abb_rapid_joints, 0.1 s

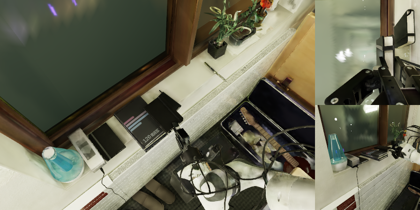R joints 32 2 -15 -143 -139 117 70, 626 59 66, 95 -32 0, 0 0 -100, 18. Camera 410 350 944, 34 -30 -89, -67 -74 0
MoveAbsJ [32.0,1.7,-14.6,-143.3,-139.0,117.3,70.0], vmax, fine, tool0;
g_MoveTo 17.8;

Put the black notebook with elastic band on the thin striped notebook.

MoveAbsJ [35.0,1.5,-11.6,-142.7,-132.6,115.4,66.4], vmax, fine, tool0;
g_MoveTo 0.0;
